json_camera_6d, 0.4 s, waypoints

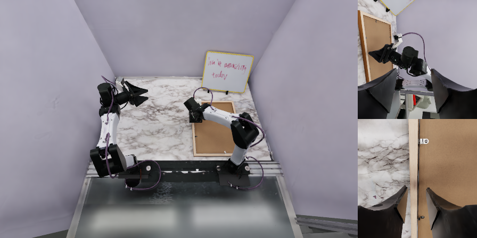R 105 8 1028, -1 1 100, 100 -1 1, 34. L -183 -136 803, 78 -47 41, 14 -50 -85, 60. Camera 959, 1 -49 -87
{"right": {"position": [0.105, 0.008, 1.028], "rotation": [-0.007, -1.000, 0.009, 1.000, -0.007, 0.015], "gripper": 0.034}, "left": {"position": [-0.183, -0.136, 0.803], "rotation": [-0.607, -0.724, 0.327, 0.143, -0.505, -0.851], "gripper": 0.060}}

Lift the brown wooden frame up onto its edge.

{"right": {"position": [0.096, 0.010, 1.046], "rotation": [0.013, -1.000, -0.020, 1.000, 0.013, 0.026], "gripper": 0.034}, "left": {"position": [-0.183, -0.136, 0.803], "rotation": [-0.607, -0.724, 0.329, 0.142, -0.506, -0.851], "gripper": 0.060}}
